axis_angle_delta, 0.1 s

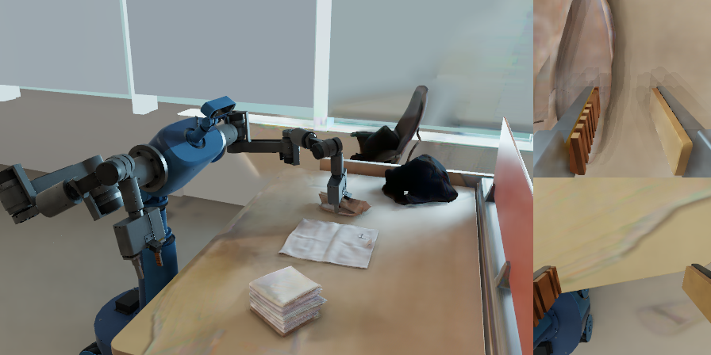R 425 -499 150, 21 0 -98, -2 -100 0, 68. L 645 368 41, -3 24 -97, 10 -96 -25, 28. Base. Camera 1264 -1398 844, -44 83 -34, 88 47 0

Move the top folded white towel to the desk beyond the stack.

right position: 0.0 0.0 0.0
left position: 0.1 0.1 0.7; rotation: 0.60 -0.42 0.68 0.3; gripper: 2.7
base: 0.0 0.0 0.0
